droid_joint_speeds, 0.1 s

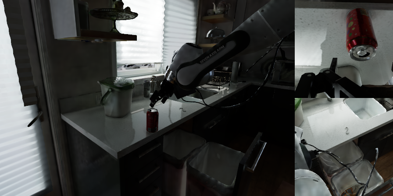R joints 3 0 6 -128 0 161 0, 647 104 159, 52 8 -85, -16 99 -1, 85. Camera 42 646 427, 75 -60 -28, -62 -79 1

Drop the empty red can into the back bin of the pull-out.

[0.00, 0.10, 0.00, -0.09, -0.04, 0.19, 0.04, 0.00]
